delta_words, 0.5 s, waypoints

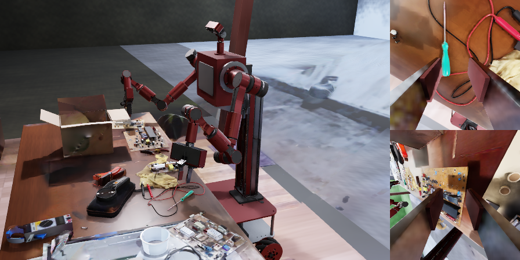R -423 743 2341, 13 76 -64, -28 64 71, 32. L -48 767 1482, -17 96 -22, -80 0 60, 36. Base. Head 0 47. Camera 851, 0 34 94, 100 0 0

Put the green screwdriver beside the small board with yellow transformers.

R right 0 tipaway 0 close 1 L right 8 down 17 near 17 ccw 2 close 1 B500500500 E500499
